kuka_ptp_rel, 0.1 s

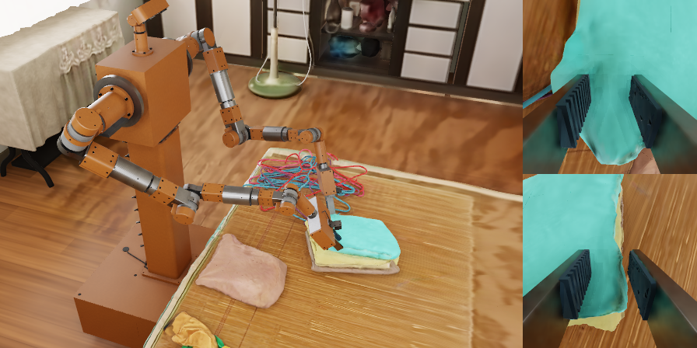R joints 141 -109 -80 -43 -6 61 -16, 683 -35 135, 50 28 -82, 37 -92 -10, 31. L joints -115 -105 102 -79 -5 83 -39, 612 171 103, 33 -33 -89, 32 -85 43, 32. Camera 915 -1411 1350, -28 78 -56, 94 34 0

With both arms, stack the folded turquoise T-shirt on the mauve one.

R: PTP_REL {A1 0.06, A2 -0.02, A3 0.01, A4 0.24, A5 -0.07, A6 -0.03, A7 0.13}
R: GRIP(0.0)
L: PTP_REL {A1 0.05, A2 0.08, A3 -0.07, A4 0.11, A5 -0.04, A6 -0.32, A7 0.13}
L: GRIP(0.0)
